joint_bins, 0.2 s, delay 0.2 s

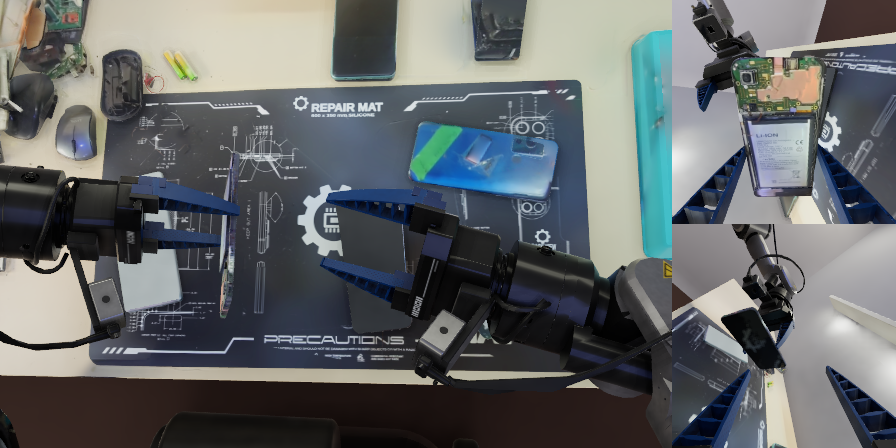R joints 0 -54 30 -86 22 -65 -98, 270 -118 199, 25 97 3, 50 -15 85, 89. L joints -12 35 -24 -96 -76 -62 74, 285 7 148, -1 -94 -34, -24 33 -91, 74. Camera 157 -198 852, 18 12 -98, 4 -99 -12

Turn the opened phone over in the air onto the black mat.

133 126 125 125 124 130 132 225 100 128 100 107 66 107 59 84
